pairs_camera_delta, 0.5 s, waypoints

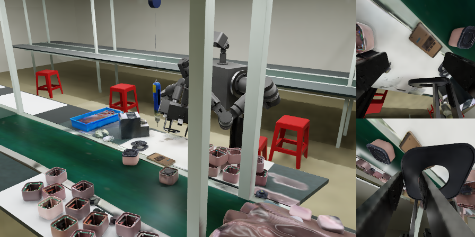R -66 54 1838, -27 92 -28, 94 32 12, 24. L -4 77 1758, -22 91 35, -97 -23 -3, 86. Camera 853, 0 -94 -34

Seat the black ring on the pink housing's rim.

R: position x=+0 y=+0 z=+0 rotation rx=+0.1 ry=+0.1 rz=+0.0 grip=-18 | L: position x=+13 y=-50 z=+68 rotation rx=+4.5 ry=-8.2 rz=+0.4
